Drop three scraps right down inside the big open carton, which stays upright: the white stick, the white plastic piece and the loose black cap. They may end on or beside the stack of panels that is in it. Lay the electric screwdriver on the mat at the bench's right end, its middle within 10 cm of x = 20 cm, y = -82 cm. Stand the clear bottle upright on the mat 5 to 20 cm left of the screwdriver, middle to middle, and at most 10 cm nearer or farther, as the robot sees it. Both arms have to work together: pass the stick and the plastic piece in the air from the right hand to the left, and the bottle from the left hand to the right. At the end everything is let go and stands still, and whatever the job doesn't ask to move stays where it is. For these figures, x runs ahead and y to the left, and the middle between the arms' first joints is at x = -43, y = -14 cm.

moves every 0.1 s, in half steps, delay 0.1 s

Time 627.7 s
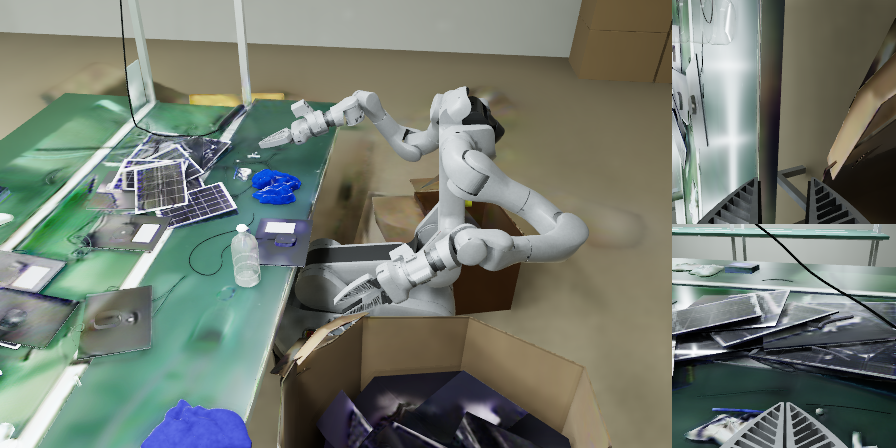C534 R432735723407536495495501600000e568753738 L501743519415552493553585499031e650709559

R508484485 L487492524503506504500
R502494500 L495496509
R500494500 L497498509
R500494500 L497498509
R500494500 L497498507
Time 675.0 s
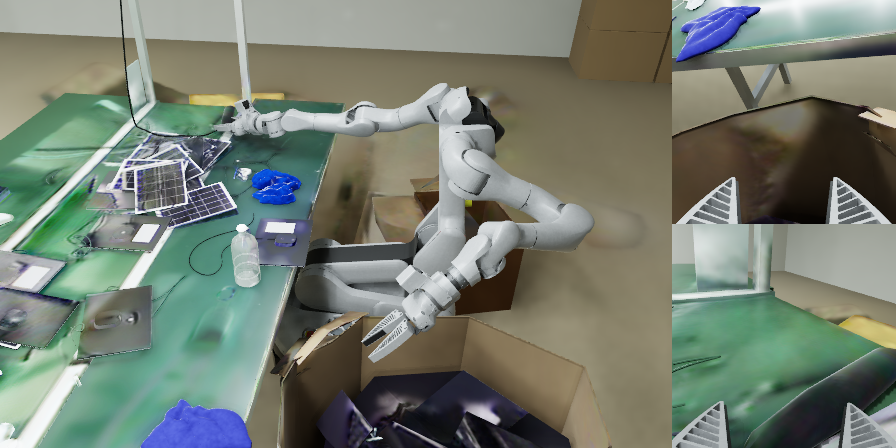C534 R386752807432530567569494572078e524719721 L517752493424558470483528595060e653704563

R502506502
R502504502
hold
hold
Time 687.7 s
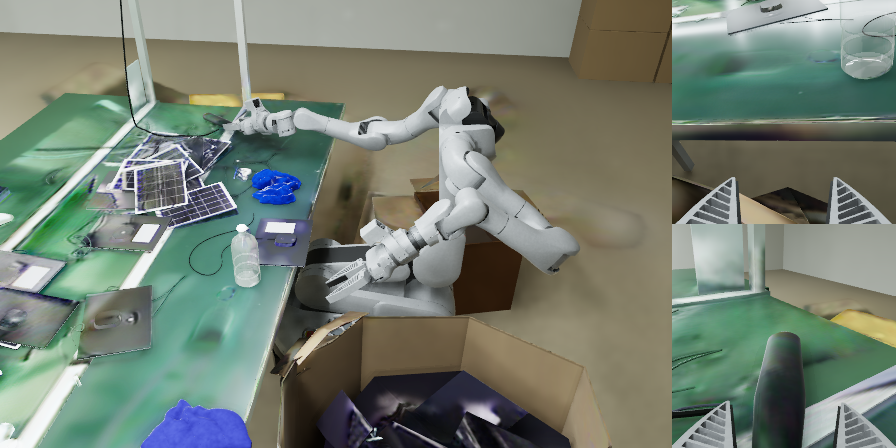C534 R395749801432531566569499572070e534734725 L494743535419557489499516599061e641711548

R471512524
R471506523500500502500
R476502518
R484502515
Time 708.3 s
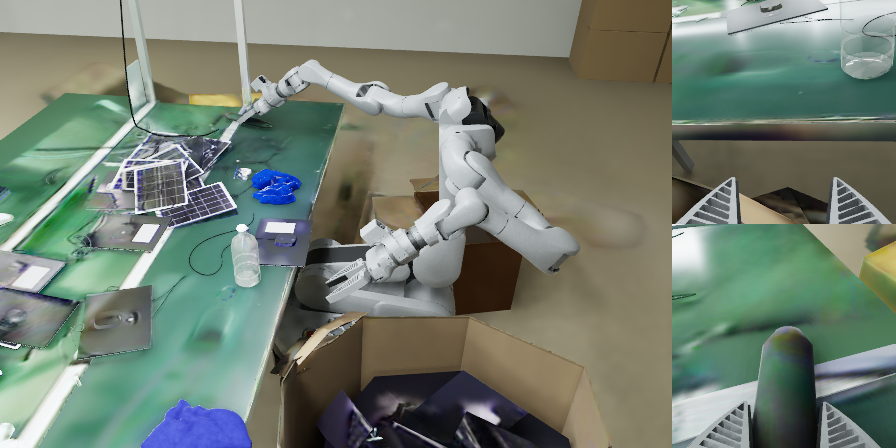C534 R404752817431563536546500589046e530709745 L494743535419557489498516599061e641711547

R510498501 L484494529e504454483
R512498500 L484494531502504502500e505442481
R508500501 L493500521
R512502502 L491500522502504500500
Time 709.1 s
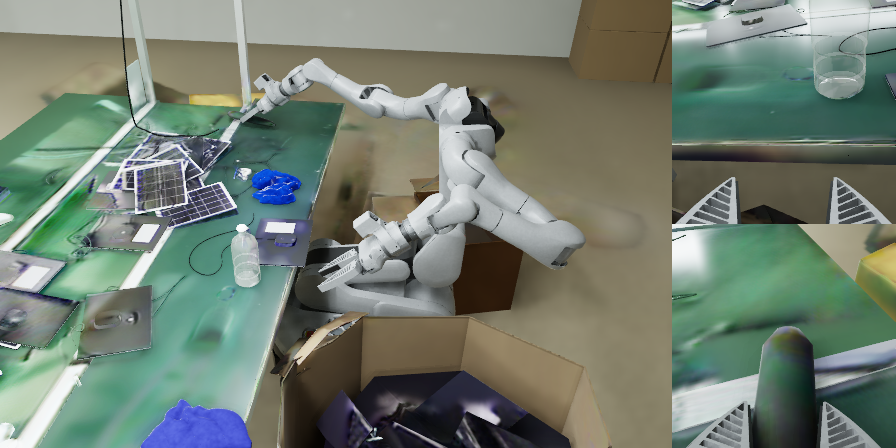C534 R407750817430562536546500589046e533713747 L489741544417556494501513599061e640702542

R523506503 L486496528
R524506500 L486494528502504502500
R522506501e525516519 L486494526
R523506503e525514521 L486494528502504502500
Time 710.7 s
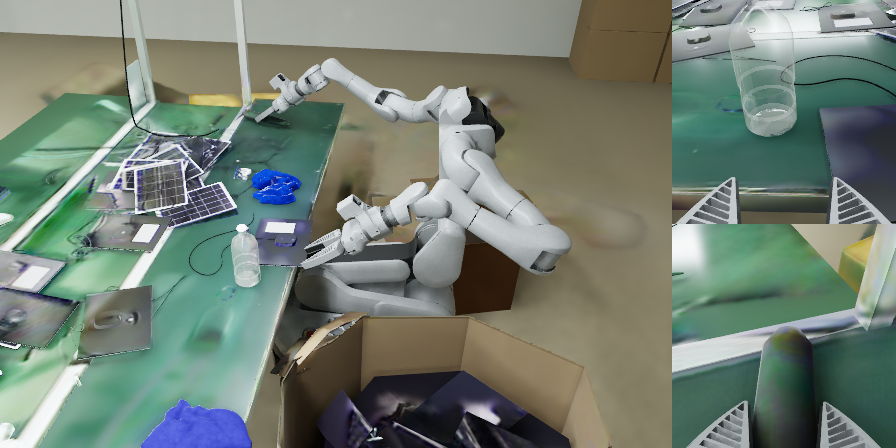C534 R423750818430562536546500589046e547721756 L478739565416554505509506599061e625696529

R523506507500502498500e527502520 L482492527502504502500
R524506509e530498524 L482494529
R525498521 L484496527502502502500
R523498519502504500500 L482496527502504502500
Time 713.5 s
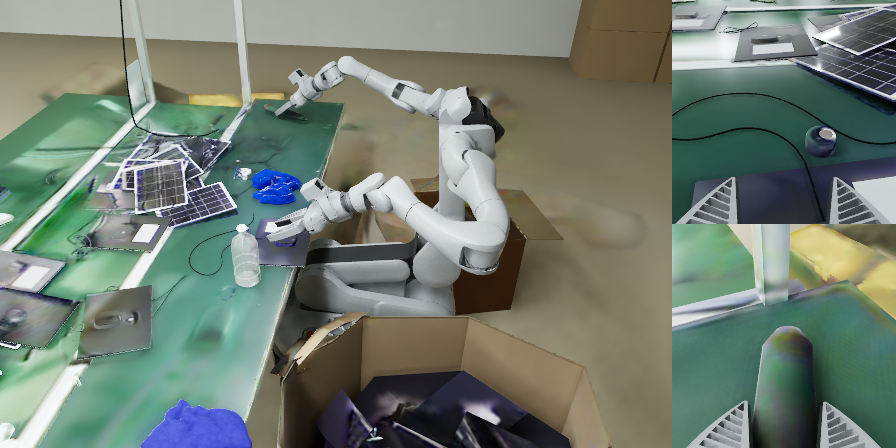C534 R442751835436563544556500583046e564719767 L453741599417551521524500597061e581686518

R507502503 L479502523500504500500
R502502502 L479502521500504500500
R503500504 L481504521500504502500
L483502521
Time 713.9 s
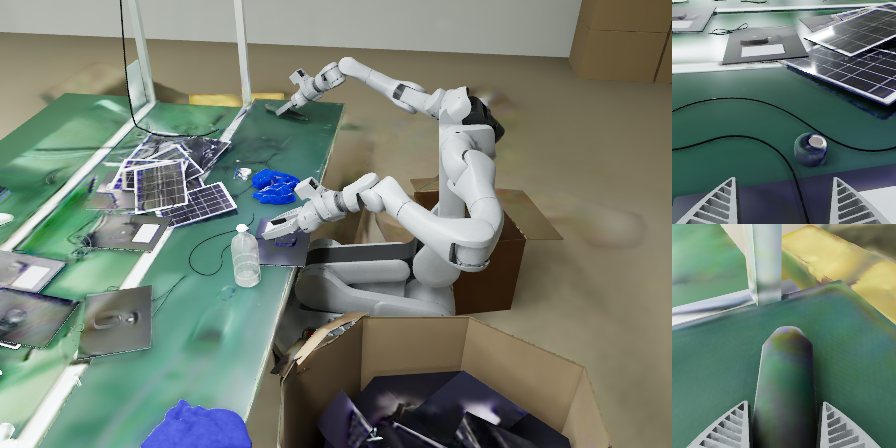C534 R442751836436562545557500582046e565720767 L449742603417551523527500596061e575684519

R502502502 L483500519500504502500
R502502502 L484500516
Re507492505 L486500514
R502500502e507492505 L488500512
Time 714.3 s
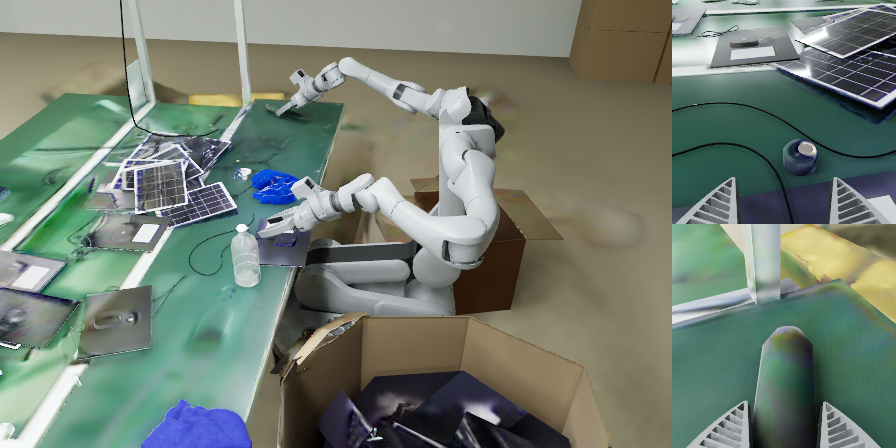C534 R442752836436562545557500582046e565720767 L447743606417551525529500596061e571683520

R503498504 L487500510500502500500
R502500502 L489500510
L491500509e488508502
L494502511e490510501
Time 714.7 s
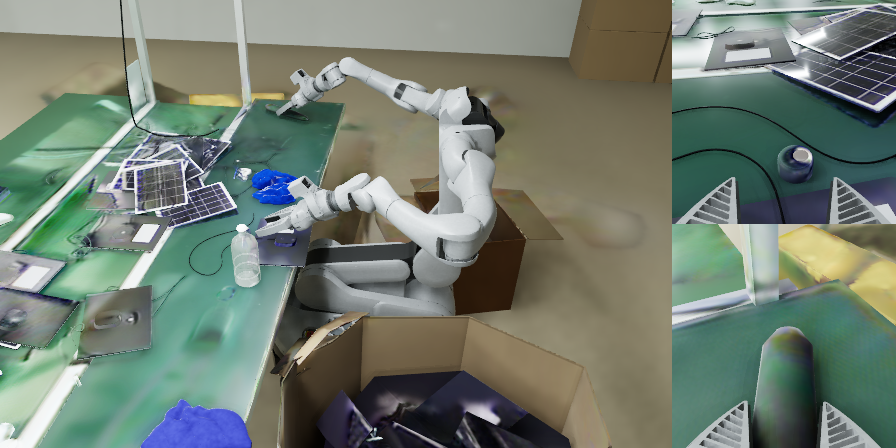C534 R443752837436562545558500582046e566719768 L445744608418551525529500596061e568682521

L485480508499502504500
L487488508
L491498509
L494500511502502500500
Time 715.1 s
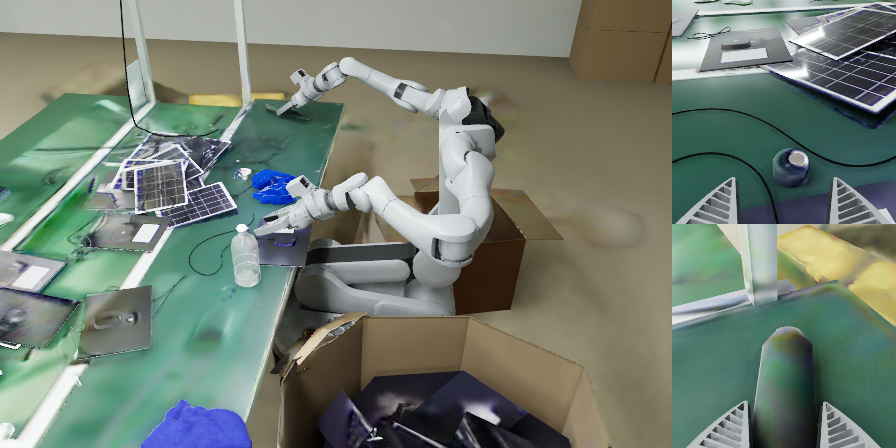C534 R443752837436562545558500582046e566719768 L443744610418551526530500595061e566683522

L491500509
L491500507
L491500509500502502500
L493500509
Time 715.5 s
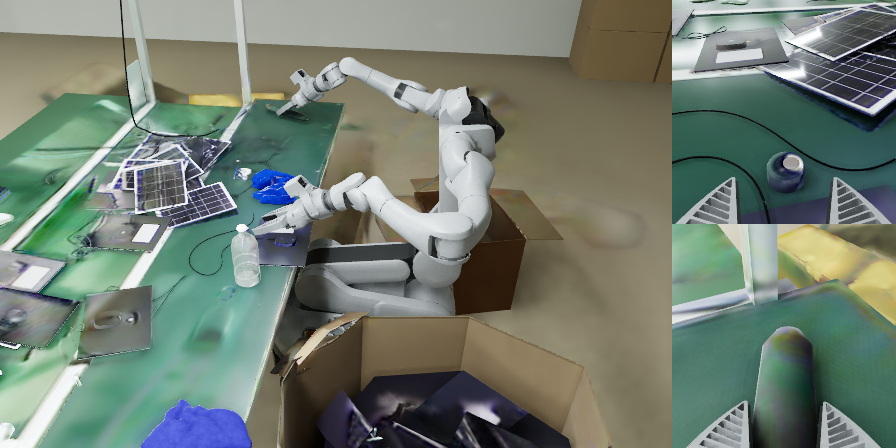C534 R443752837436562545558500582046e567719768 L442744611418551527531500595061e564682523

L493500507
L491488505
L492482503
L498490502
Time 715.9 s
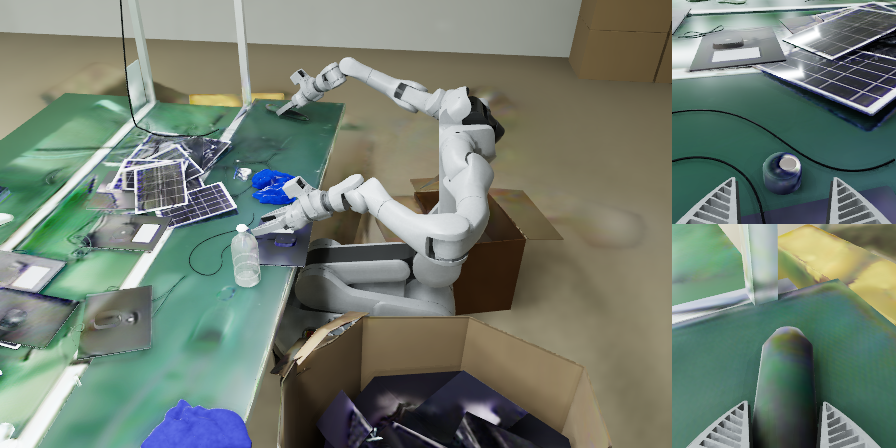C534 R443752837436562545558500582046e567719768 L441745612418550527531500595061e562683523

hold
hold
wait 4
R500500500500500500516 L490506503
R500500500500500500516 L479510505
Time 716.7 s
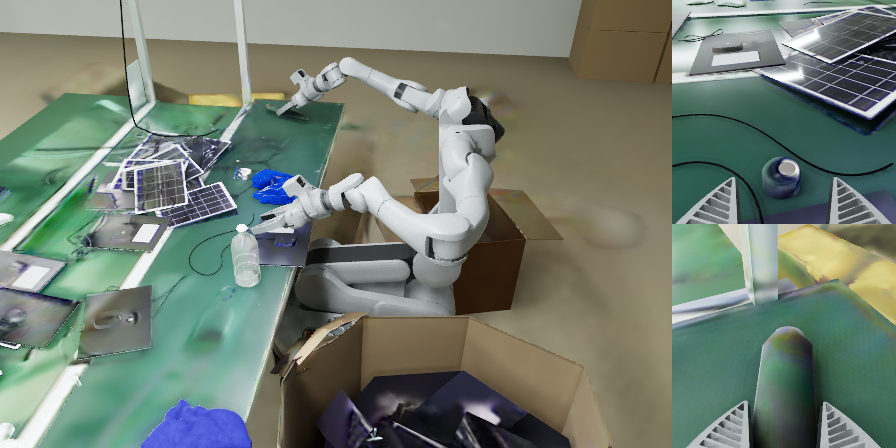C534 R443752837436562545558500582049e566719768 L441746612418551527532500595061e562683523

R500502500500500498511 L463484508
L456466506499500508500
R504492497500500500505 L458468504499500508500
R508486497500500500505 L456468504501500508500
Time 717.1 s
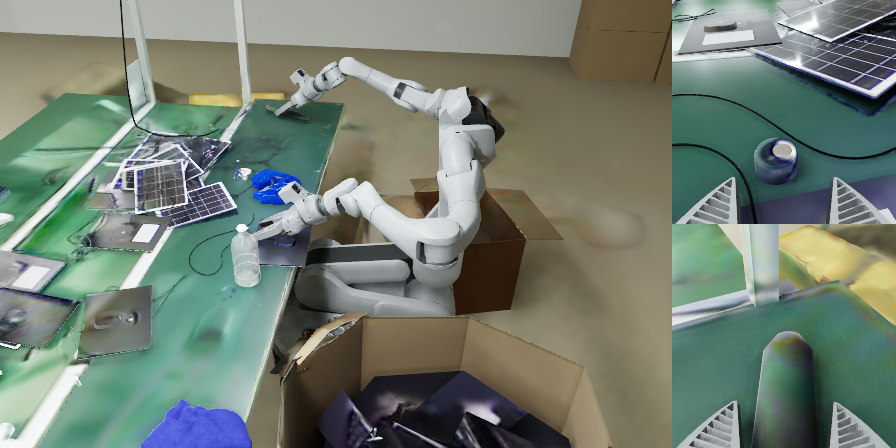C534 R443751837436562545557500582061e566719768 L439751614420553528532499595061e557687524

R510482497 L458478504501500506500
R510482499 L454476507501500508500e476538502
R512478496 L462474504501500508500e484556500
R515474494 L474482504
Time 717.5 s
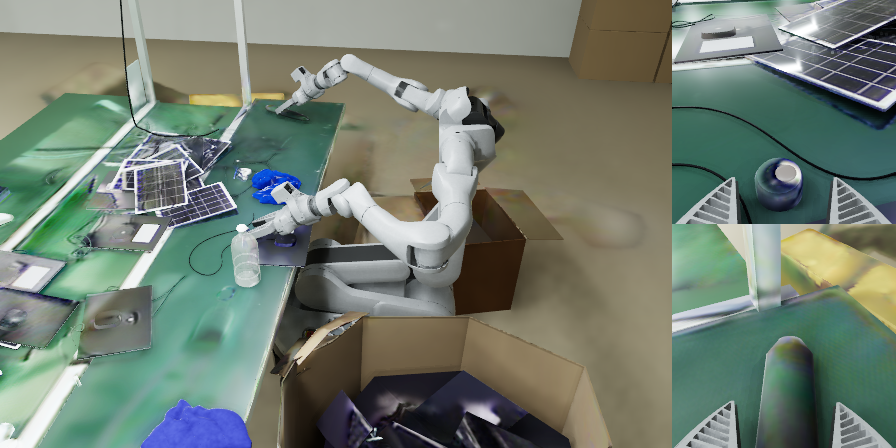C534 R444748835436562545557500582064e567718769 L433751615419552528533500595061e552691525

R517476493 L484500500
R517478493 L486504500e493552505
R512486496 L488498498e497558505
R512488496 L492504501
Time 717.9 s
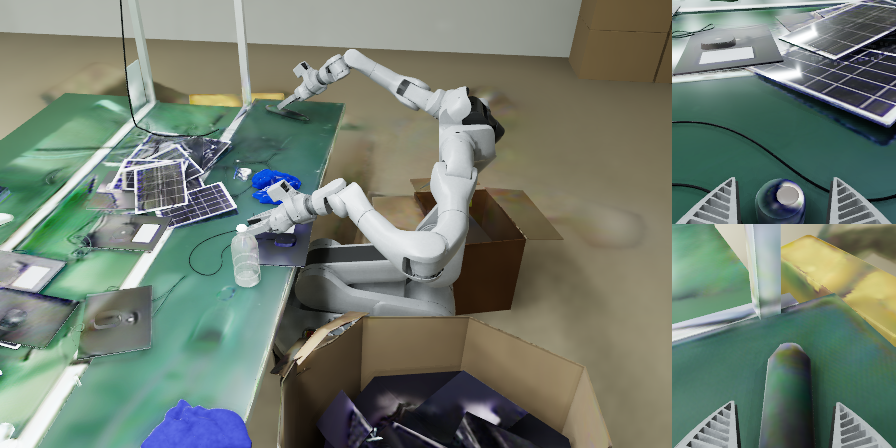C534 R446742834435562545557500582064e568717769 L429750616418550528533500594061e551700525

R513486494 L494508499
R515484494 L493504497e499534506
R515488494 L493502495e499538506
R516490496 L496506499
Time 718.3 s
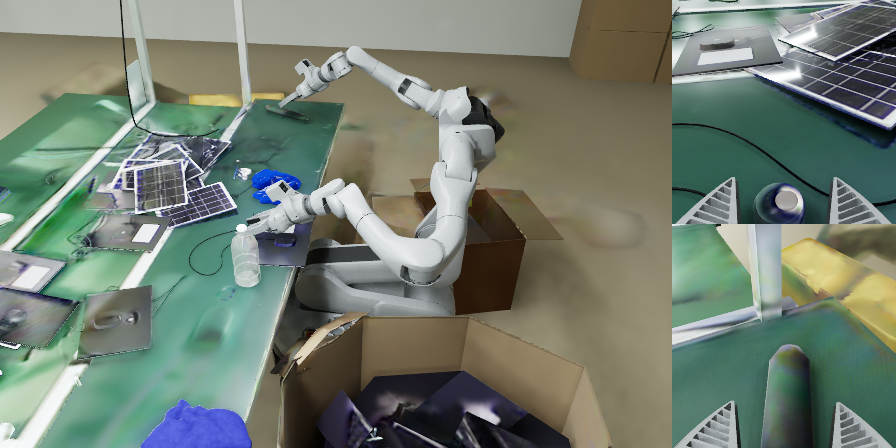C534 R448740832435562545557501582064e569717770 L429750616418550528533500594061e551705526

R514490496 L495508497
R512492496 L493506495
R510492497e511488508 L493504497
R510492497e513488508 L496502499e499520504
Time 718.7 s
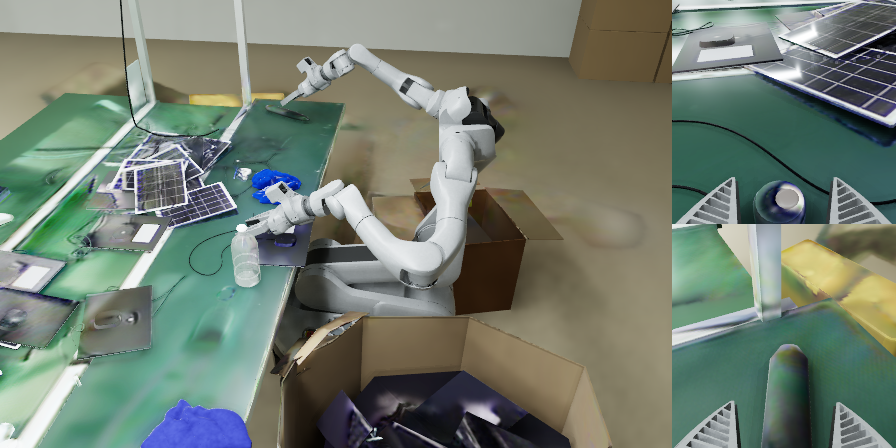C534 R450737831435562544557501582064e571716771 L428752617418550528533500595061e550708526

R510492502 L495500497e499520504
R508494501 L495502497
R508492501 L495504495500498500468
R508492499 L495504495500498500468
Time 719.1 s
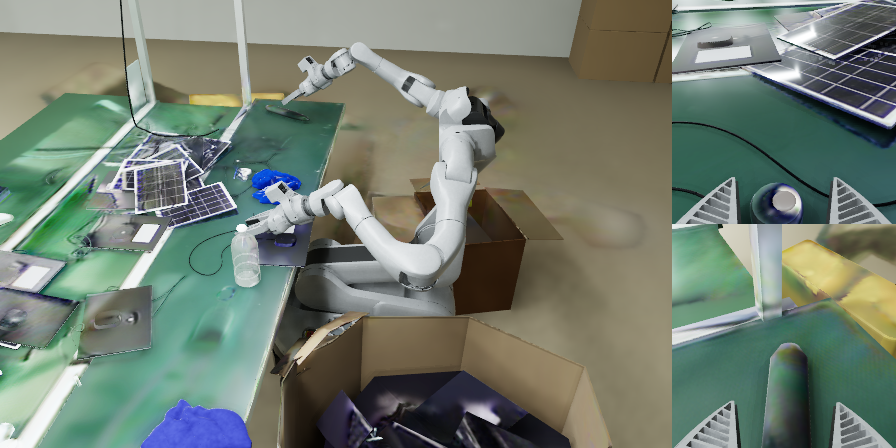C534 R451736830436562545557500582064e573715771 L428752617418550529533500594053e550711527

R508492499 L495500497500500500484
R508494499
R508492499 L500498498500500500495
R508494497 L500500498500500500495
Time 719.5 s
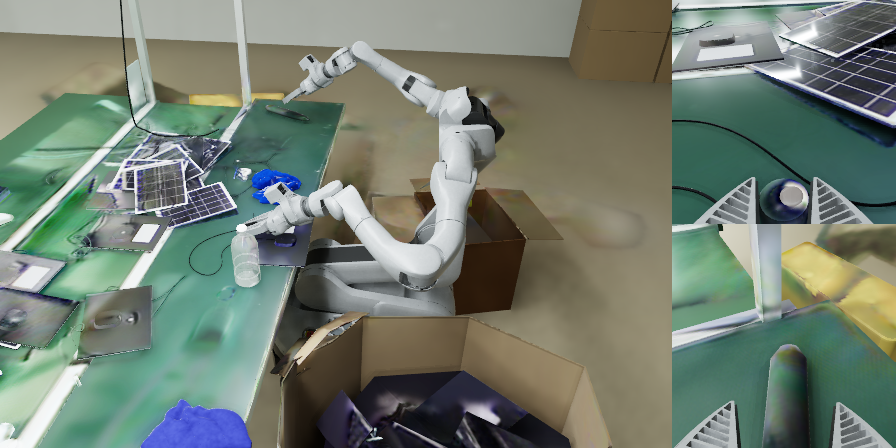C534 R452735829436562545557501582064e573714772 L428752616418550528532499595034e550711527

R508492497 L500500500500500500505
R510494499
R508494501
R506500501
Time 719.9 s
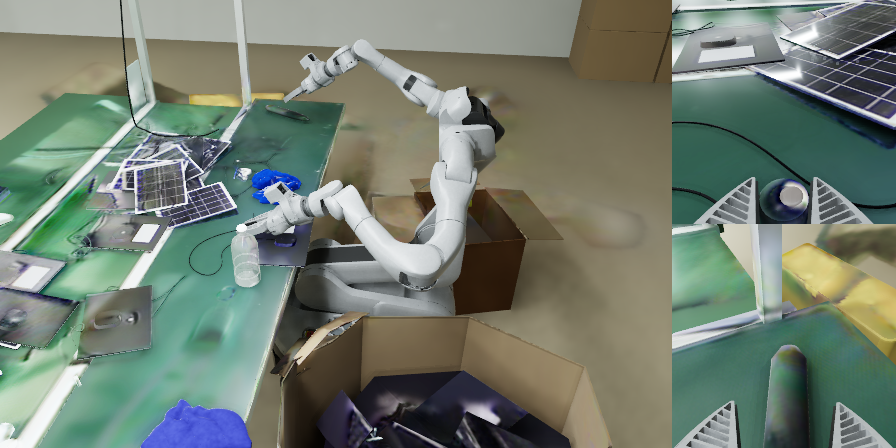C534 R454733829435562545557501582064e574714772 L428752616418550528532500595034e550711527

hold
hold
hold
hold
hold
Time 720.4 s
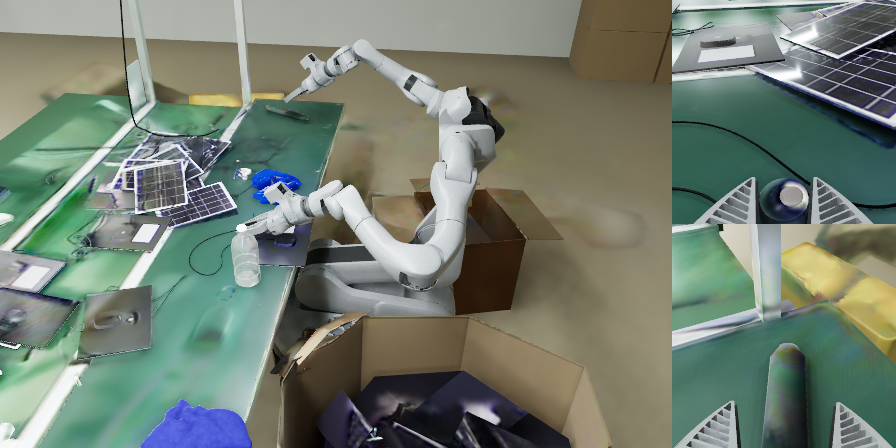C534 R454733829436562545557500582064e574714772 L428752616418550528532500595034e550711527

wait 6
L502492500
L504482497
L504474499
L504474499
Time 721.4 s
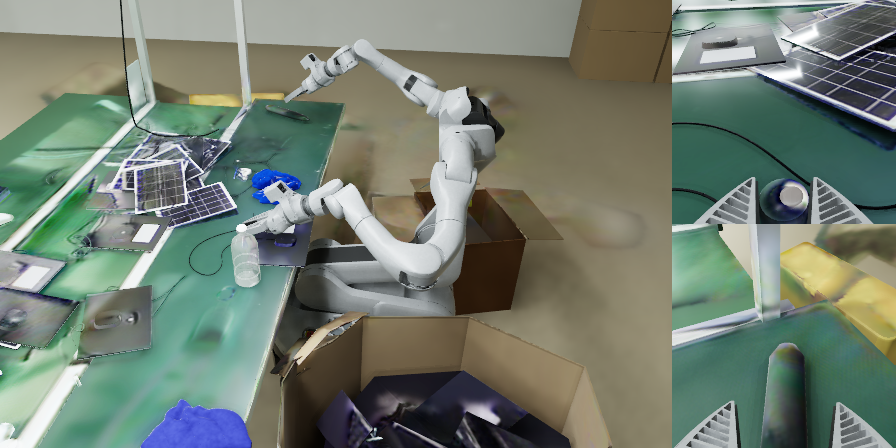C534 R454733829436562545557500582064e574714772 L428750616418551528532499595034e550710527

L502482502
L500490502
L500496502
hold
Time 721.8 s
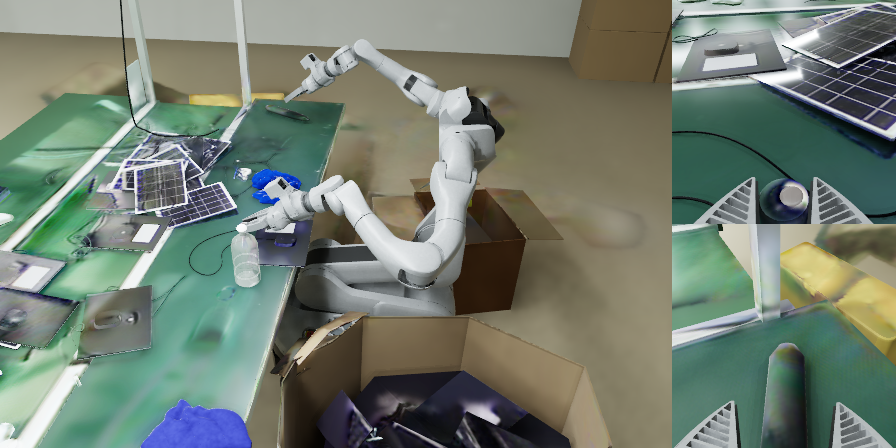C534 R454733829436562545557500582064e574714772 L428748616418550528532500595034e551708526

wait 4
L514478496
L527460490500498500500
L554452468498492500500
L576446452498490500500
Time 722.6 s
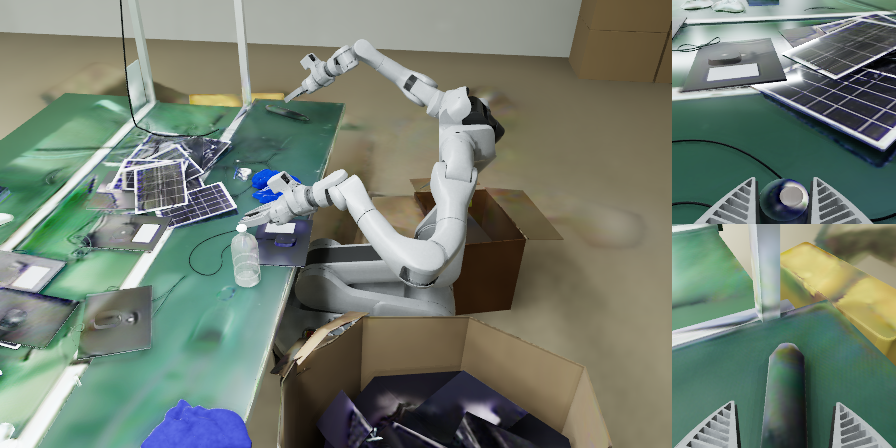C534 R454733829436562545557500582064e574714772 L432740614417549527531499595034e554707525

L597484431498490498500
L605518416497490496500
L610542409499488494500e647562498
L606536407501488496500e661544506
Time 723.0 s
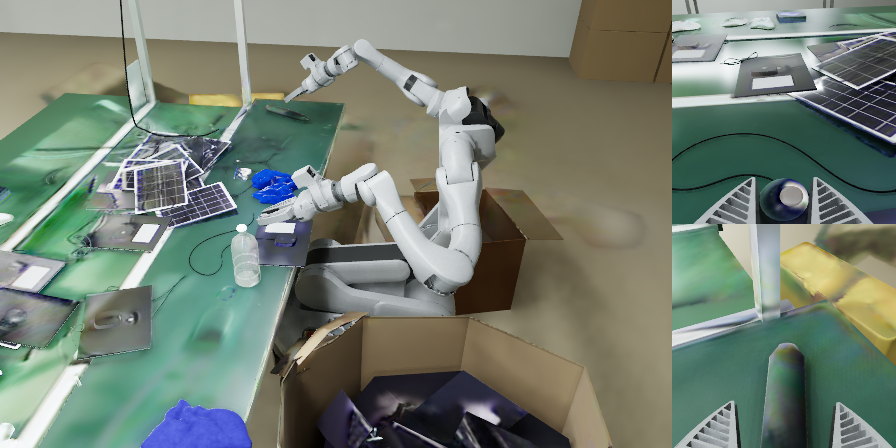C534 R454733829436562545557500582064e574714772 L448730598414546520523501597034e573714523

L605542406501488494500
L602538398501486494500
L598530395501486496500e670538568
L592530395504486497500e665528589
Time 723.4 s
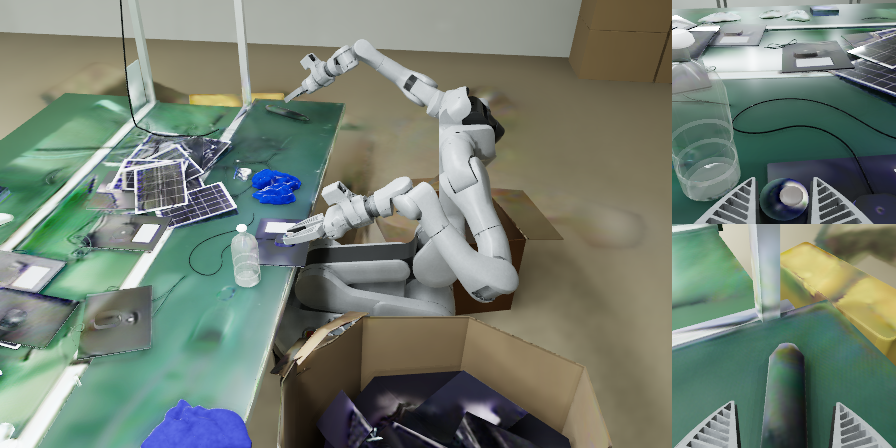C534 R454733829436562545557500582064e574714772 L469733576412546512514502599034e607726532

L589536390502484498500
L584536386502484498500
L576530386504484499500e600524627
L572526386506484501500e614466613
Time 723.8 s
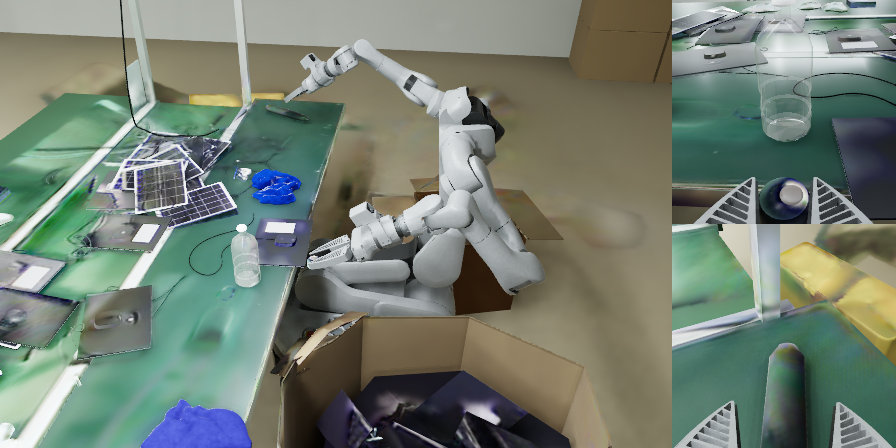C534 R454733829436562545557500582064e574714772 L483737556411546504506502600034e629732550

L573532380502486500500e613428594
L573536376502486500500
L568536375502484500500
L566534371502484502500
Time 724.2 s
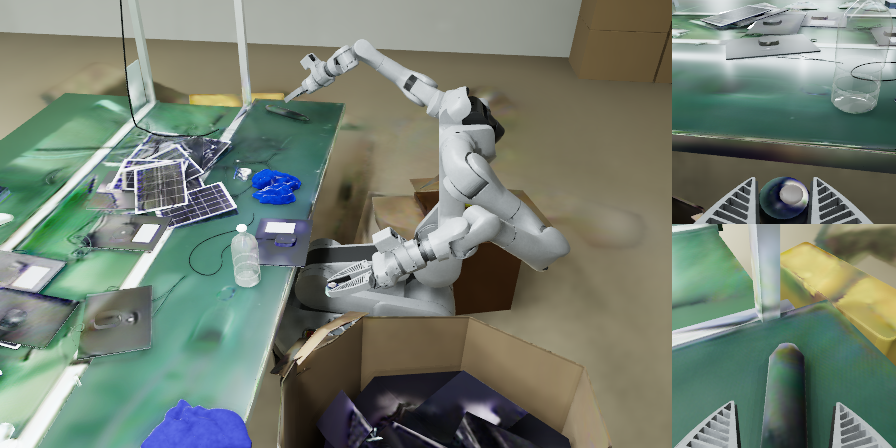C534 R454733829436562545557500582064e574714772 L496742533410544497497501600034e646724567

L562532374502484502500
L562530372500484502500
L559528380500486500500
L558526386500486500500
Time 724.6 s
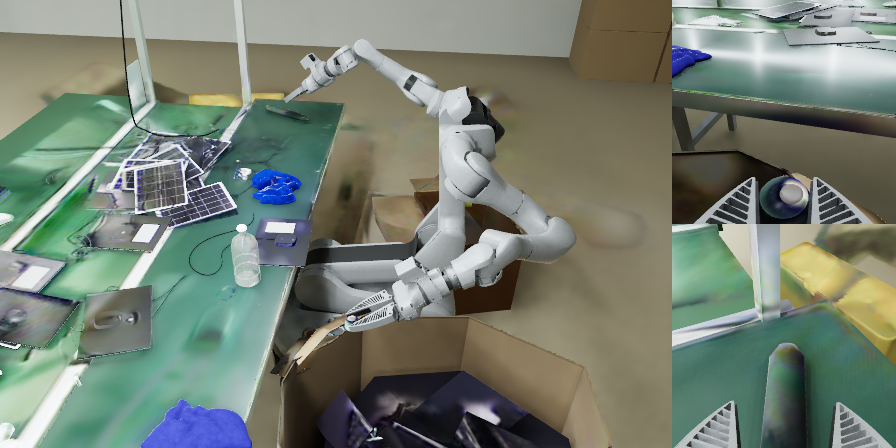C534 R454733829436562545557500582064e574714772 L508748509411543488487500599034e650720571

L542518413500490500500
L529512437500492502500
L515506467
L508504487
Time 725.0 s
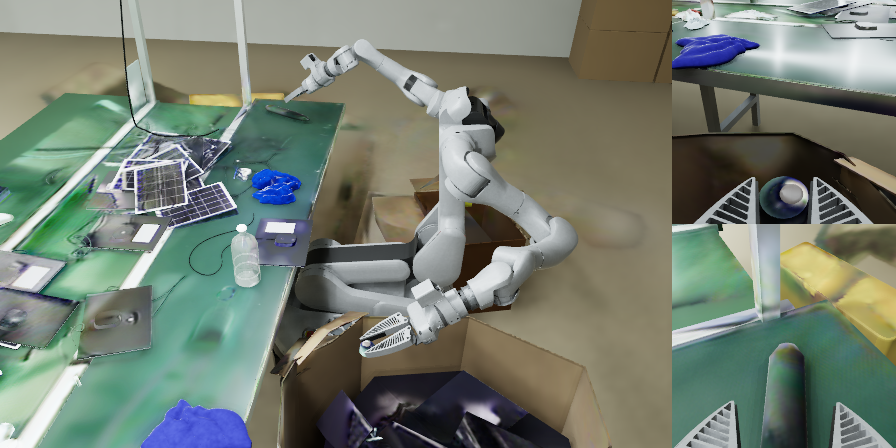C534 R454733829436562545557500582064e574714772 L515751494411543483481499598034e650719570

L503502495
L501502496
L501502496
L501502496
L501502496
hold
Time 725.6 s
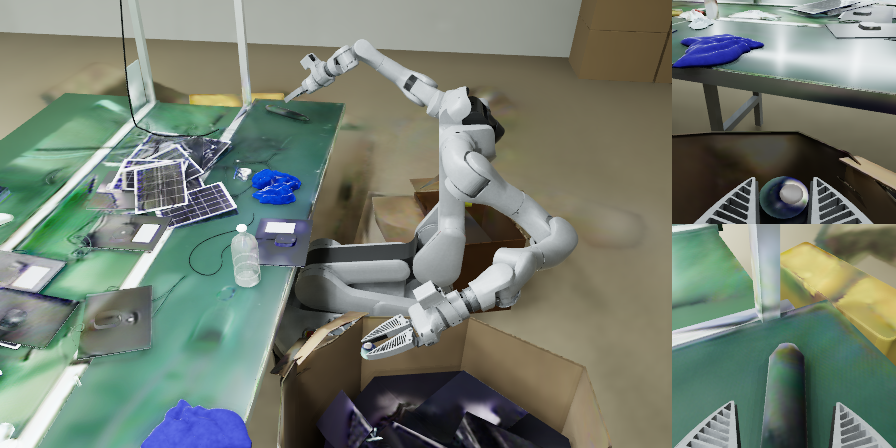C534 R454733829436562545557500582064e574714772 L516751493411542483480499598034e650719570

hold
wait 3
L500500500498500500536
L500500500498500500536
L500500502500500500523
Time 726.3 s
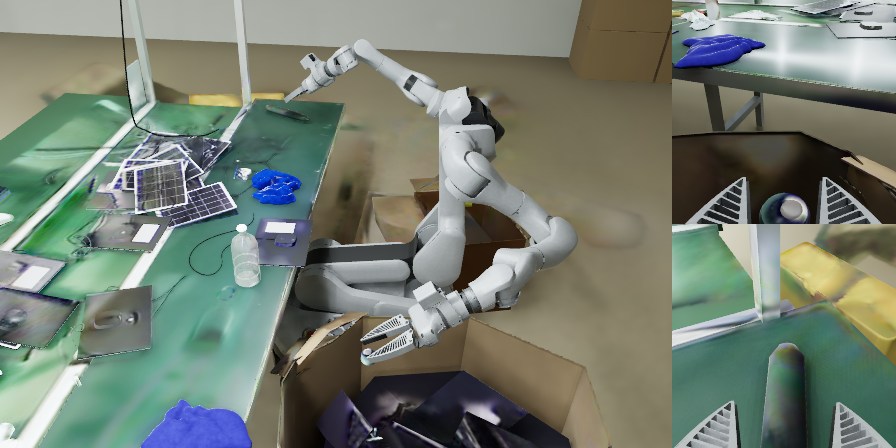C534 R454733829436562545557500582064e574714772 L516751493411542482480500598056e650720570

L500500502500502500505
hold
hold
hold
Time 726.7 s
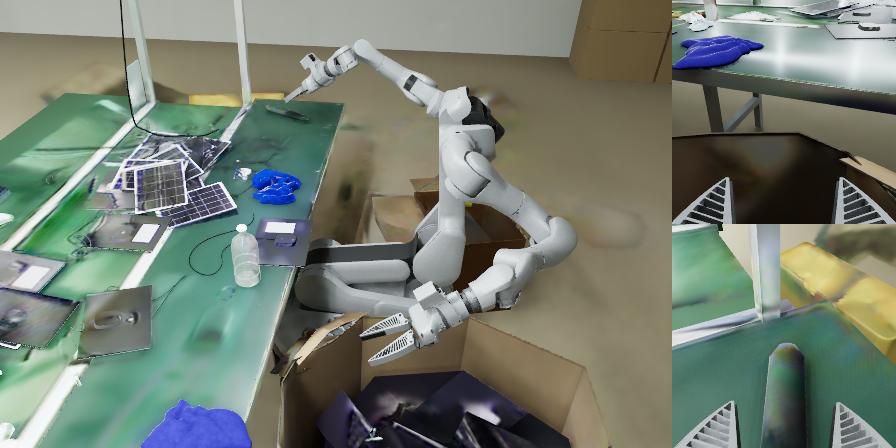C534 R454733829436562545557500582064e574714772 L516751493411542483481500598069e650720570

hold
hold
L487494520500502502540
L474486540501504504540
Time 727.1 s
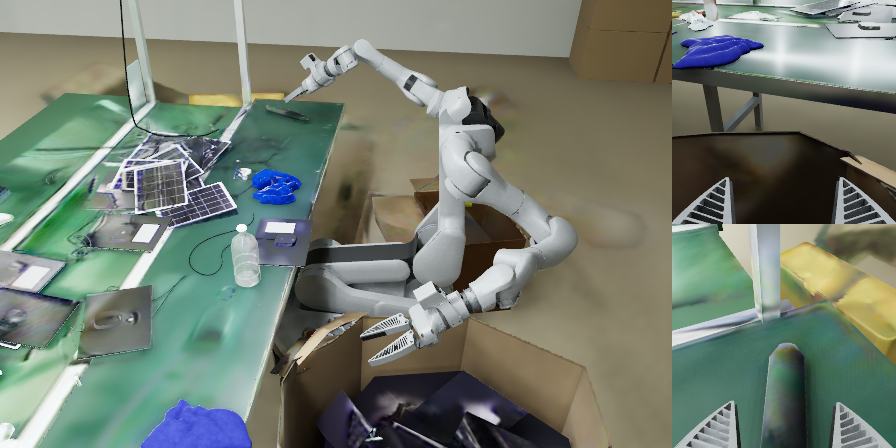C534 R454733829436562545557500582064e574714772 L516751493411542483481500598077e650720571

L452472574499506510525
L439464596498508514506
L429458610499510518500
L428454612501510518500
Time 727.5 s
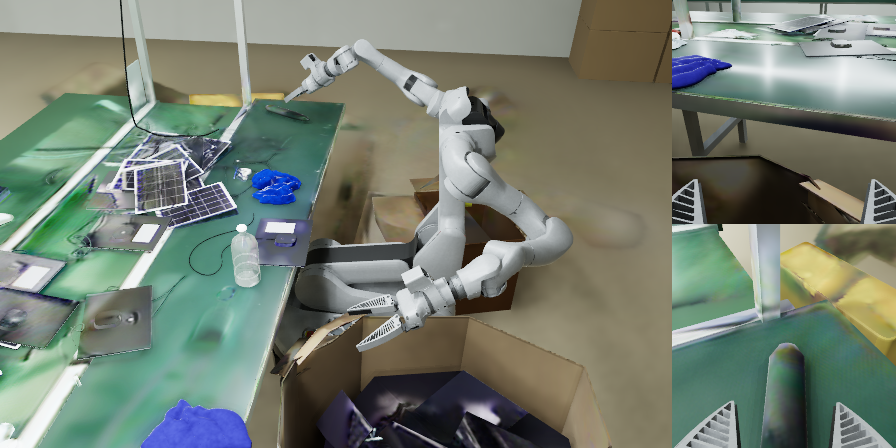C534 R454733829436562545557500582064e574714772 L506746508408536487486500599108e649724575

L424458612499510518500
L420464613499510518500
L413470606498508516500e478532499
L408478601498508514500e473532480
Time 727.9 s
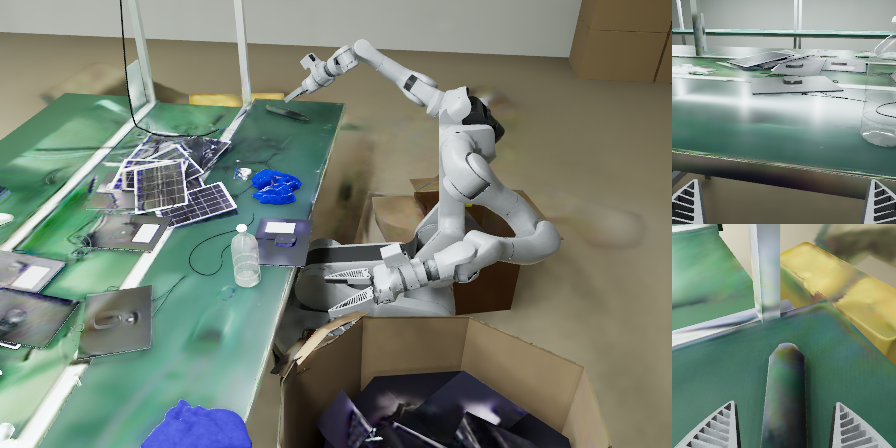C534 R454733829436562545557500582064e574714772 L490740531403525493493499600109e645732580

L405488597498508512500
L403492595498508514500
L404492591498508514500e445546460
L411492582498506512500e441542456
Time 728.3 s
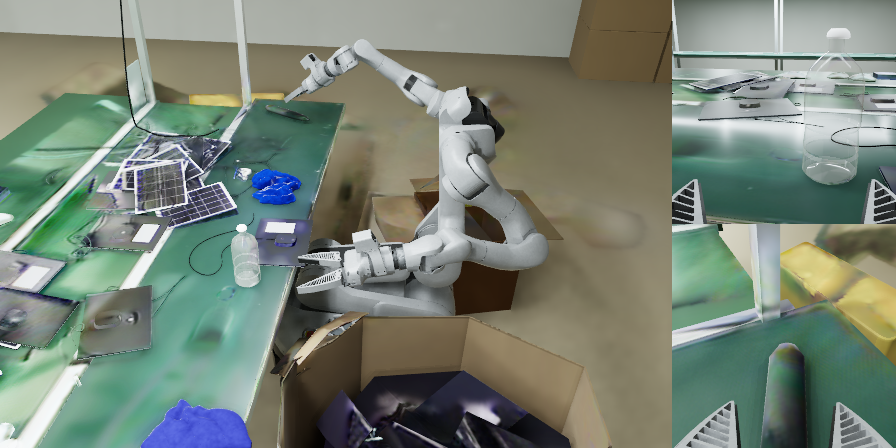C534 R454733829436562545557500582064e574714772 L471740551401517499498499600109e637741575

L434496558497504509500
L452492542499504508500
L476494518
L490494503
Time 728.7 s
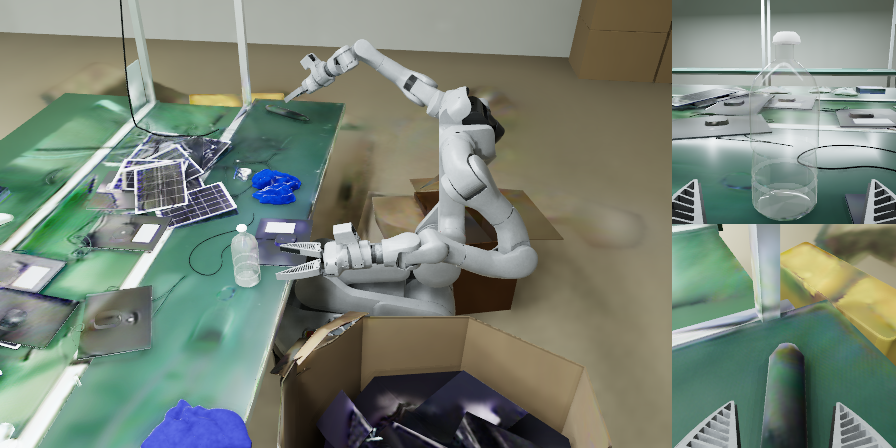C534 R454733829436562545557500582064e574714772 L459740562401511502502500600109e628747570

L497496496
hold
hold
hold
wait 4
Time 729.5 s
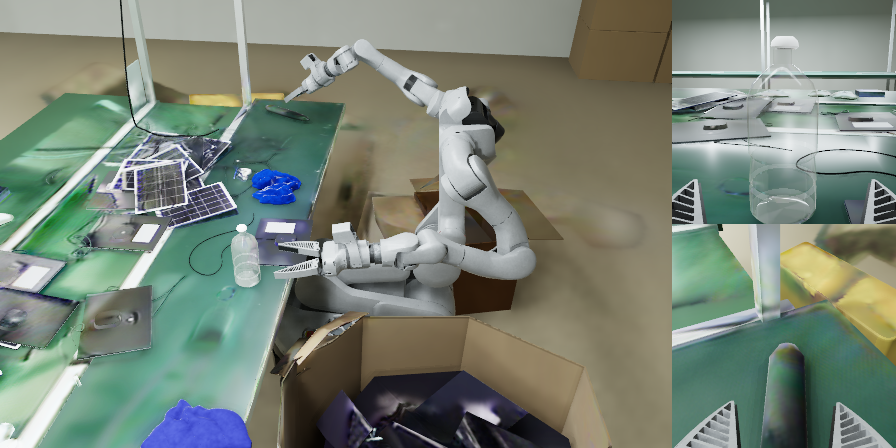C534 R454733829436562545557500582064e574714772 L459739562401510502502500600109e626748569

L482500501
L462498502
L440494503
L426492503
L430492502
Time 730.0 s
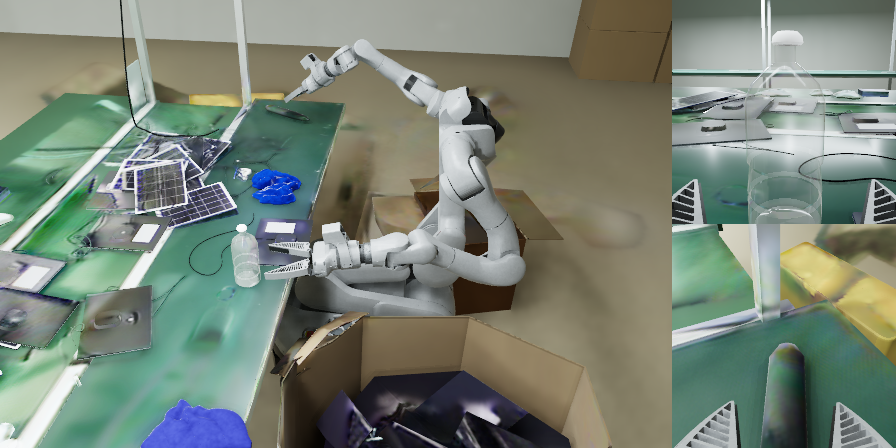C534 R454733829436562545557500582064e574714772 L450739562401511501501499600109e618752566

L440490503
L446494502
L448496502
L454496503
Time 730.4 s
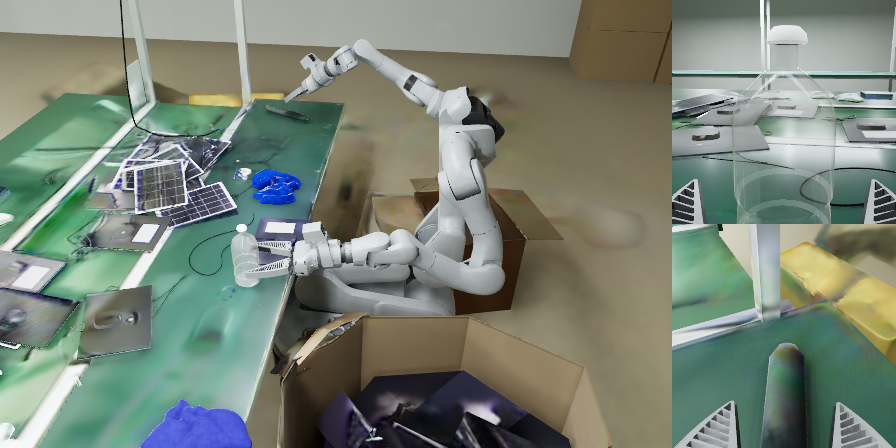C534 R454733829436562545557500582064e574714772 L439739562401511502502500600109e604757563

L460496502
L476496502498500500460
L492498501498500500460
L498500502500500500475
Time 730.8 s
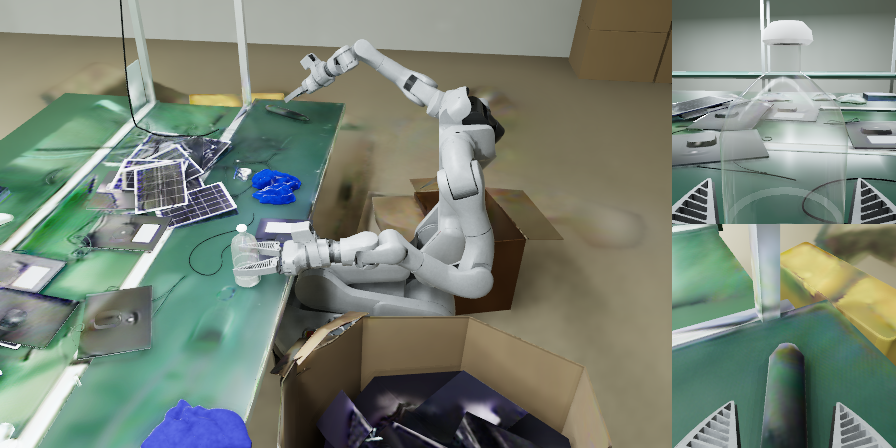C534 R454733829436562545557500582064e574714772 L432738562401510501501500600086e597758561

L500502502500500500487
L500502502500500500487
L500502502500500500487
hold
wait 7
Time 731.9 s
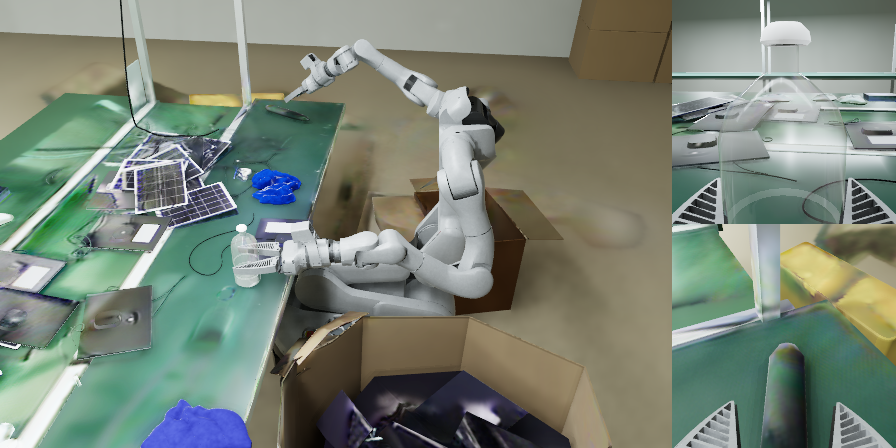C534 R454733829436562545557500582064e574714772 L432738562401510501501500600080e597758561

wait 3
L500492502
L503484504
L503476506
L501470504
L500472500
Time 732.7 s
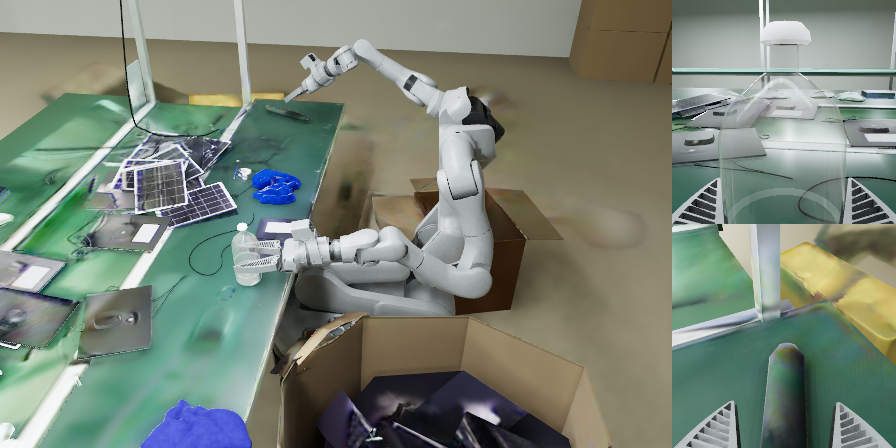C534 R454733829436562545557500582064e574714772 L433737563401512502502500600080e596758561

L500480498
L499486496
L499486496
L499486496
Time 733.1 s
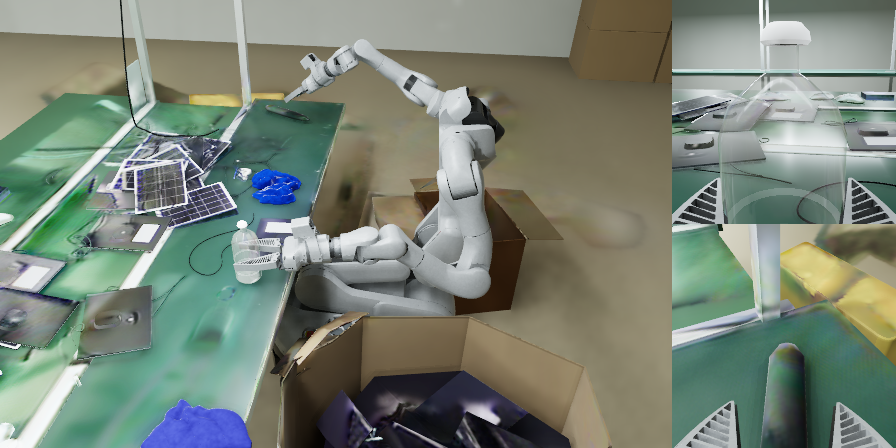C534 R454733829436562545557500582064e574714772 L433736564401512501501500600079e595758561

L500488498
L500492498
L500496500
hold
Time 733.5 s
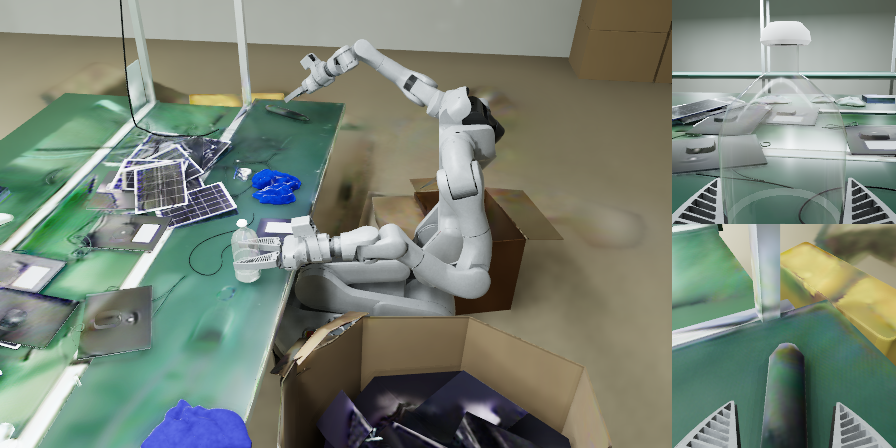C534 R454733829436562545557500582064e574714772 L433735563401511501501500600079e595758561

hold
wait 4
R505496477500494502540 L501488510500502500490
R511492454501490504540 L505476518
R522498414499480504524 L506468527500506500490
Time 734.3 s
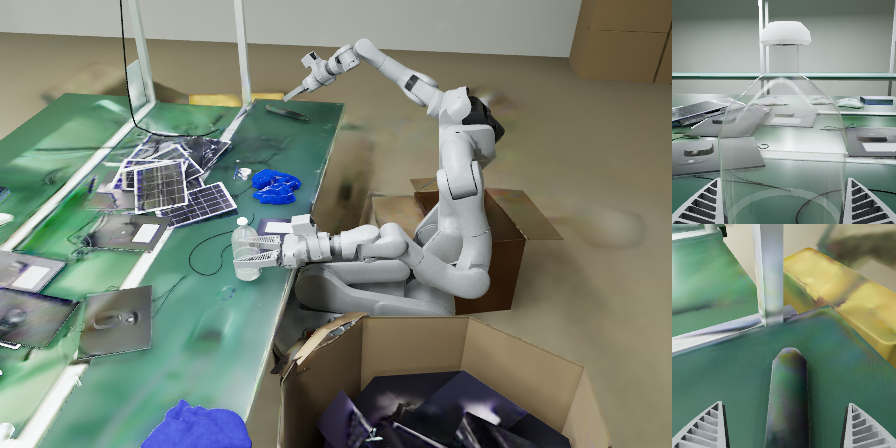C534 R455729825433560543555501584100e577715772 L433732565401510502502500600079e594759561

R530502388499474504505 L509468533500508498490
R537512369498468502500e570534494 L512466551500512498490
R538516363498468502500e572532491 L513464563500514500490
R538514361501468504500 L513472573500518500490
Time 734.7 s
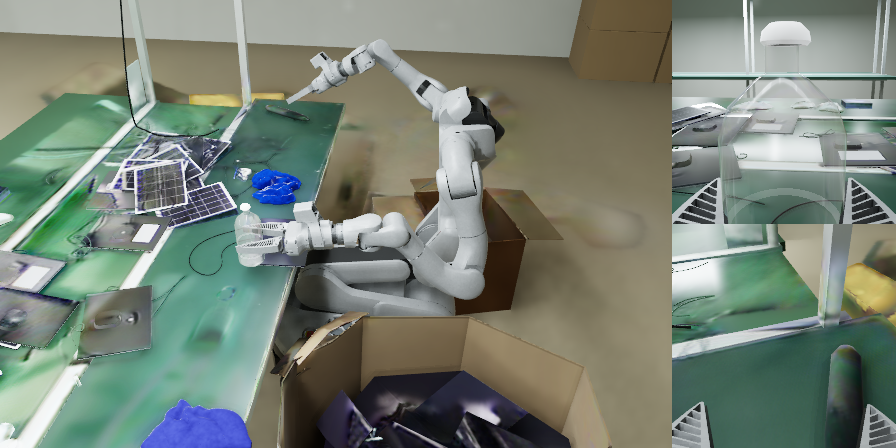C534 R460724805423556531540505591103e586720771 L435726573401511508508500600079e591759560

R538510361499468506500 L513480577500520500490
R536500359497466507500e555528488 L514486583500520500490
R532494360497466507500e560512493 L515490585500522500490
R528500360499468506500 L515492587500522500490
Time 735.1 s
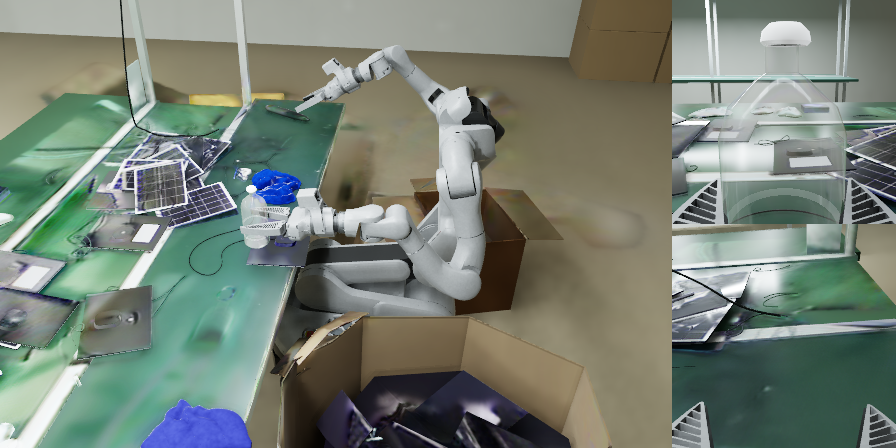C534 R466721779415550513518506598103e595726769 L438722588403511522522500598079e588758559

R524496361499470508500 L515494585498522500490
R520488362499470508500e535508493 L515496587500524500490
R516484360499468508500e538496498 L513496585500524498490
R510490361499470508500 L512498583500524498490
